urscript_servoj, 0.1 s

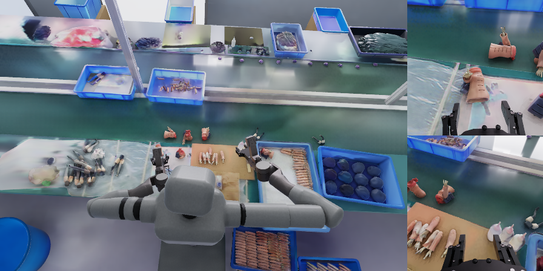R joints 3 99 -32 -131 85 6 -18, 424 -259 159, 76 31 -57, 37 -93 0, 46. L joints -9 50 59 -128 -64 6 80, 382 228 57, 81 21 -55, 23 -97 -3, 69. Camera -167 -36 1328, 49 0 -87, 5 -100 2
servoj([0.0478, 1.7248, -0.5579, -2.2803, 1.4788, 0.0962, -0.3156]) # right
rq_move(90) # right
servoj([-0.1497, 0.8731, 1.0241, -2.2350, -1.1187, 0.1076, 1.3888]) # left
rq_move(4) # left

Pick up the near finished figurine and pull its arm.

rq_move(87) # right
servoj([0.0127, 0.7319, 0.8515, -2.2141, -1.0422, 0.2070, 1.3902]) # left
rq_move(1) # left
